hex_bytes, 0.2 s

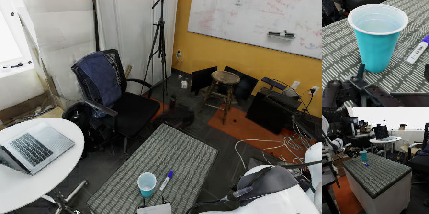R 16 879 358, -13 45 88, 99 -3 16, 88. Camera 951, 4 62 78, 100 -6 0

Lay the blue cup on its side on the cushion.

7C47FE8178088177F800B
